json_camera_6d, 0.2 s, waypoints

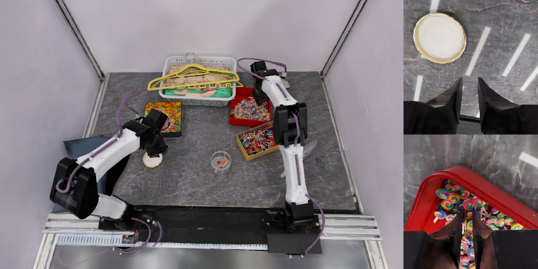R 272 -155 1185, 36 16 92, 39 87 -30, 12. L -164 71 999, 1 17 99, 93 -36 5, 20. Camera 989, -4 -50 -87
{"right": {"position": [0.272, -0.155, 1.185], "rotation": [0.851, -0.461, -0.252, 0.385, 0.874, -0.296], "gripper": 0.012}, "left": {"position": [-0.164, 0.071, 0.999], "rotation": [-0.367, -0.916, 0.163, 0.930, -0.363, 0.052], "gripper": 0.020}}

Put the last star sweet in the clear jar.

{"right": {"position": [0.274, -0.157, 1.184], "rotation": [0.857, -0.449, -0.253, 0.377, 0.881, -0.286], "gripper": 0.012}, "left": {"position": [-0.198, 0.069, 0.996], "rotation": [-0.373, -0.909, 0.189, 0.926, -0.377, 0.015], "gripper": 0.020}}
